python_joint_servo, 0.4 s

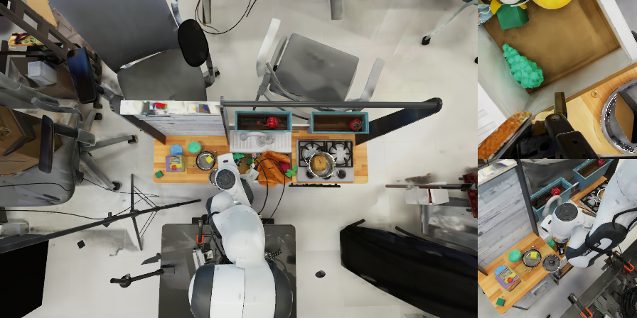R joints -7 49 5 -116 -35 171 -30, 583 19 179, 13 -3 -99, -86 50 -13, 43. Camera 528 -16 1308, 10 0 -99, 4 -100 0
arm.servo_j([-0.122, 0.853, 0.081, -2.024, -0.609, 2.989, -0.522])
arm.gripper.move(0.043)

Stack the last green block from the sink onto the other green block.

arm.servo_j([-0.246, 0.995, 0.141, -1.842, -0.591, 2.935, -0.664])
